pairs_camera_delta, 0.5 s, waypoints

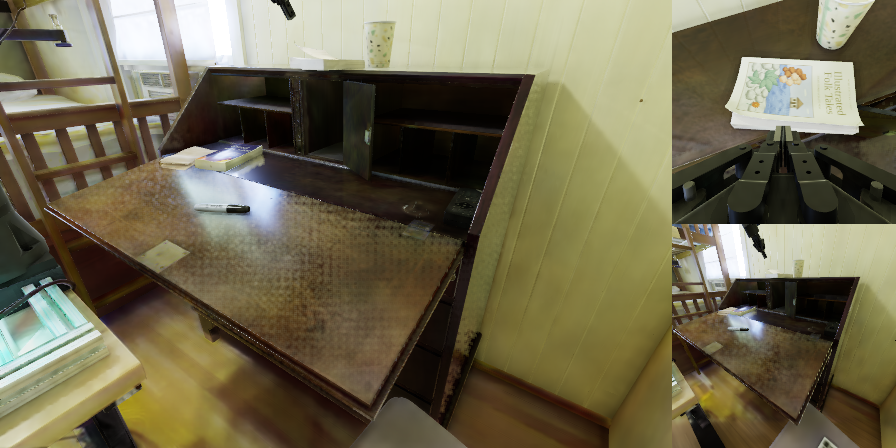R -120 -533 817, 43 60 67, 57 39 -72, 2. Camera 296, -1 -88 -47

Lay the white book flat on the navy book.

position x=+57 y=+79 z=-35 rotation rx=+18.6 ry=-2.4 rz=+13.9 grip=-1
